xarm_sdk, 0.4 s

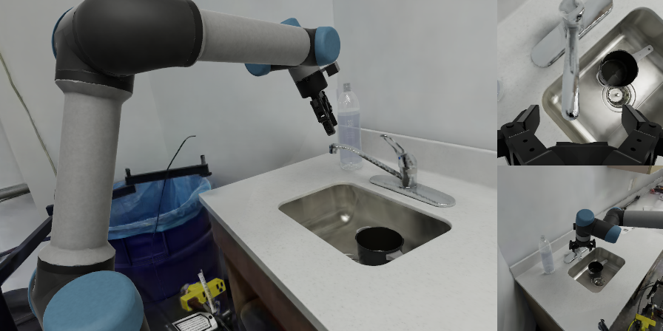R 651 232 199, 23 -25 -94, -73 -68 0, 85. Camera 52 -430 421, 42 85 -32, 86 -48 -15
arm.set_servo_cartesian([651.3, 231.9, 199.5, 179.9, -20.2, -46.8])
arm.set_gripper_position(849)

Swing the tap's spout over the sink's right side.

arm.set_servo_cartesian([656.9, 220.1, 164.9, 179.9, -20.2, -45.5])
